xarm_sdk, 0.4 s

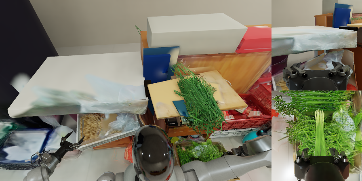R 150 -629 365, 1 17 -99, 100 -2 1, 65. L 307 446 695, 88 -40 -25, -41 -91 1, 97. Camera -117 50 1527, 69 -2 -72, -6 -100 -3
right.set_servo_cartesian([149.8, -629.4, 365.3, 179.4, -9.6, 88.9])
right.set_gripper_position(573)
left.set_servo_cartesian([306.8, 445.6, 695.1, 178.7, -75.3, -22.9])
left.set_gripper_position(850)

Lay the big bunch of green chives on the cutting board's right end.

right.set_servo_cartesian([152.9, -619.9, 348.2, 179.3, -9.5, 88.7])
